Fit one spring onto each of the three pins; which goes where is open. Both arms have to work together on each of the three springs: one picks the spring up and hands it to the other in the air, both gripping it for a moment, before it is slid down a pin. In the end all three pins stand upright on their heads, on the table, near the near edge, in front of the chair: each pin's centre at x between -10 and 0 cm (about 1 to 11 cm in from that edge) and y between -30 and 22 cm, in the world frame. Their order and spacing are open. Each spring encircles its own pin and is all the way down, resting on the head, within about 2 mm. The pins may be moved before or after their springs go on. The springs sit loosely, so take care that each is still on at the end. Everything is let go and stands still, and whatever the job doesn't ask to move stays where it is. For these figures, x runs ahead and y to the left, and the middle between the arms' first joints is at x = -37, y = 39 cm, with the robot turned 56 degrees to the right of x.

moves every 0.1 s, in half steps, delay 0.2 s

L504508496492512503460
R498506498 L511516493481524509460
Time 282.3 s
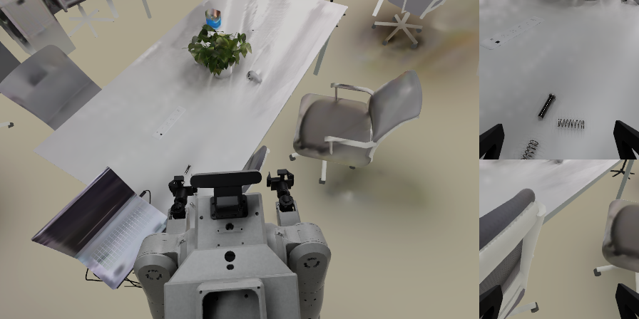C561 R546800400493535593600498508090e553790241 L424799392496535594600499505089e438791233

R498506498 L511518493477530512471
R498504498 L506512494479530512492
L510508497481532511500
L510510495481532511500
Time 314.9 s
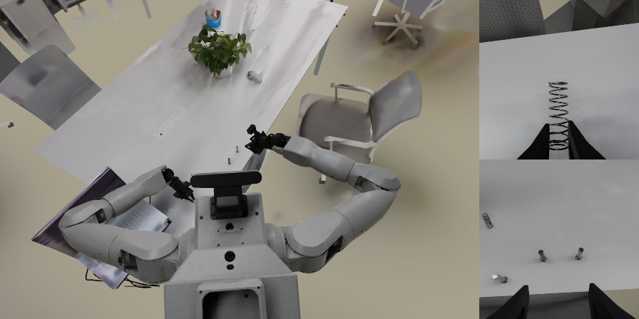C561 R505775428433563540552502585047e630726345 L433826369554575463441503420015e347738309

R473496482515472517500 L517464535497484488500
R472502478513472517500 L517466535497484488500
R470502478513470517500 L521466536497484488500
R469500480513470517500 L521466536497486488500
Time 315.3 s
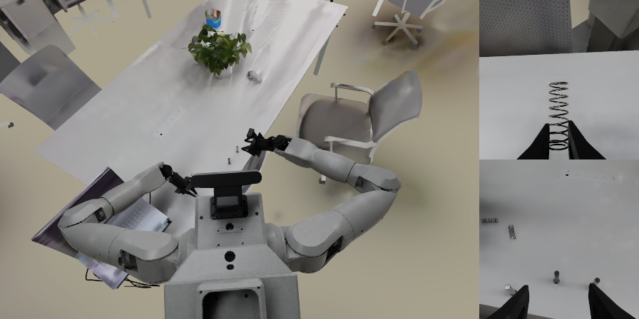C561 R499773424419550530533497594047e630727344 L437819374564569467450505414015e347737310

R465500479515470517500e481530509 L521468538497486488500
R464500477515470517500e477534510 L523468538497484488500e508514503
R464504475513470519500 L527468536497484488500e508516503
R464506475513470517500 L528472530495484488500
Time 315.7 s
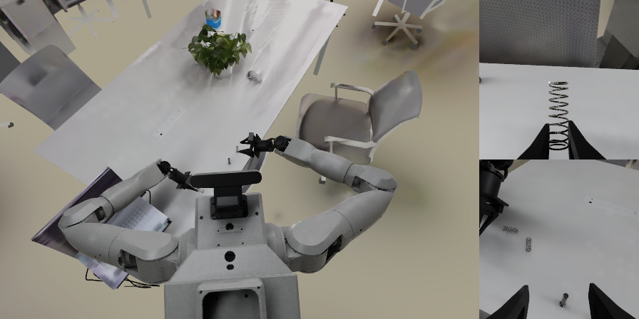C561 R494772420408536516513489599047e628730345 L440813381573563472459507409015e347738311

R463502479515470517500 L526480524493486487500
R461500479515470517500 L526474530495486488500
R461502479513470519500 L525470536497486488500
R462502477513468519500 L525468536497484488500
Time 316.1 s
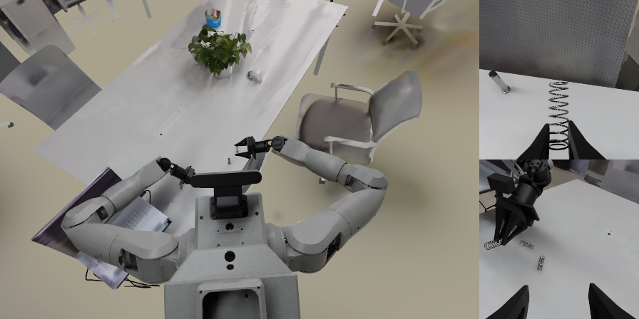C561 R488772416403524499494479598047e623735349 L445807387580555478470506405015e349740311

R461504479515468517500 L525470536497484488500
R459504481515470517500 L526470534495486488500
R459504483515470519500e442540528 L526470534495486486500
R459508483513468519500e438544525 L528470534497484486500
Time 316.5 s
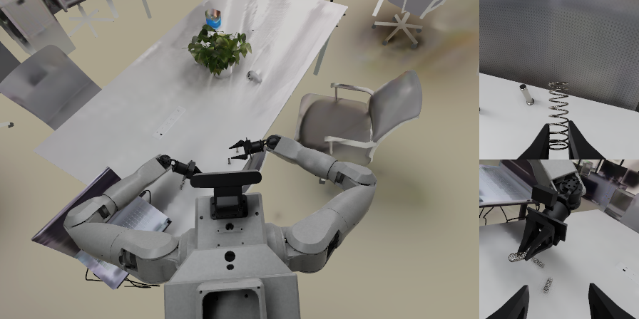C561 R482772411403513479476467591047e615740354 L450801393587548486480506402015e350741313

R459514487513470519500 L526470532497486488500
R457518487513470519500 L524472530495486488500
R470508494507482511500 L516480521497492492500e510516501
R472508500502496504500e466534499 L515482519497492492500e508516499
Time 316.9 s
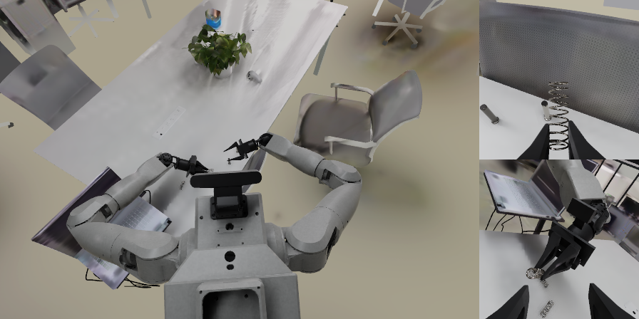C561 R477775408409504458461453580047e604747359 L454796400592540494491505401015e351743314

R474508498e475536490 L515486515497490492500
R478518494 L517486515497490492500
R485524489 L511490511498496496500
R488506495 L509484511498496496500
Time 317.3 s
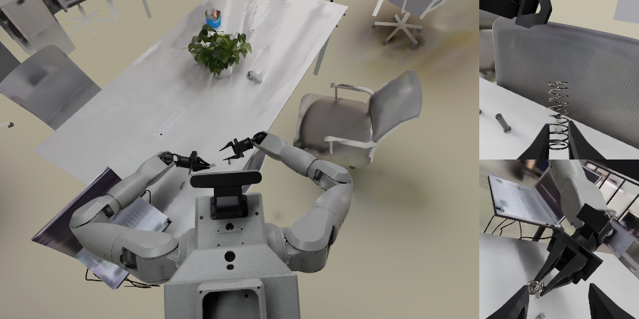C561 R472775409411501455461449577047e597752360 L457793404594535499498503400015e352745314

R492496499e489520491 L509484513498496496500
R494498502e489522489 L509484515498494494500
R494502498 L511484513500494494500
R493512489 L511484513498494496500
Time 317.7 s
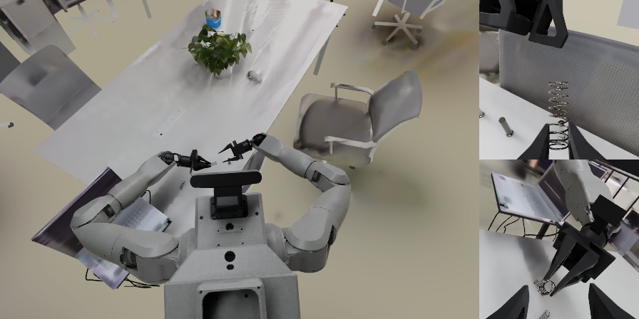C561 R471777409411502455460449576047e596754359 L458791405595532501501502400015e353745314

R494506494 L509486511498496496500
R494500498e490514493 L507488509
Re492512493 L506492504
L504494502
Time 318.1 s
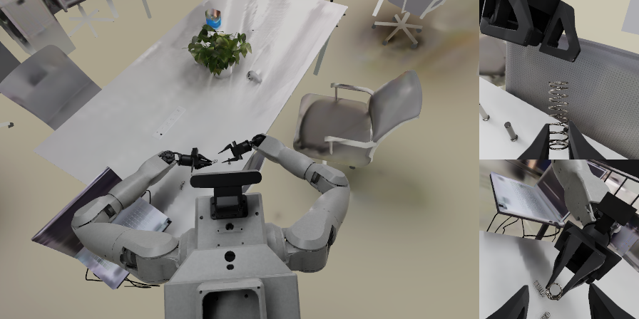C561 R470778408411502455460450577047e595756358 L459789407595530504504501400015e353746315

R500504496 L502494504
L502494504
R502496504 L502494502
L502496502
